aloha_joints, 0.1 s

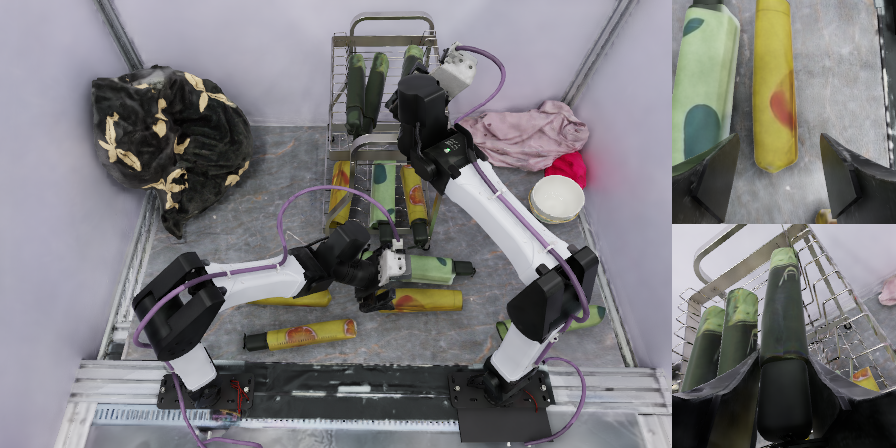R joints 31 99 102 -15 42 36, 483 -124 385, 97 -19 -15, -24 -86 -46, 35. L joints -54 97 55 3 30 22, 192 -88 94, -2 -84 -55, -100 2 1, 66. Camera -158 12 962, 51 2 -86, 0 -100 -2
[-0.945, 1.700, 0.966, 0.045, 0.522, 0.391, 0.74, 0.545, 1.724, 1.781, -0.269, 0.741, 0.626, 0.40]

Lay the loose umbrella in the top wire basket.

[-0.945, 1.700, 0.966, 0.045, 0.522, 0.391, 0.75, 0.544, 1.726, 1.782, -0.273, 0.747, 0.629, 0.58]
